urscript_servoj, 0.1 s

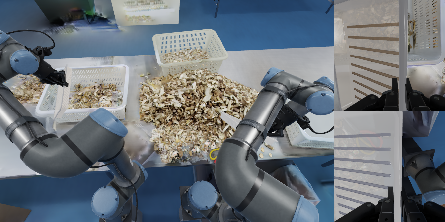R joints -133 -88 -90 -119 105 49, 211 -489 338, -16 49 -86, -98 5 21, 10. L joints -45 -95 -75 -103 71 45, 510 419 409, 20 -26 -94, -1 -96 27, 10. Camera -137 -44 1069, 57 -4 -82, -7 -100 0
servoj([-2.3137, -1.5364, -1.5764, -2.0840, 1.8305, 0.8600]) # right
rq_move(226) # right
servoj([-0.7799, -1.6515, -1.3140, -1.7967, 1.2418, 0.7777]) # left
rq_move(227) # left

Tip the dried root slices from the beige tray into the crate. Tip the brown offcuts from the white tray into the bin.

servoj([-2.1577, -1.3736, -1.6687, -1.9312, 1.8305, 0.8254]) # right
rq_move(255) # right
servoj([-0.8097, -1.4869, -1.5680, -1.5560, 1.4609, 0.7269]) # left
rq_move(255) # left
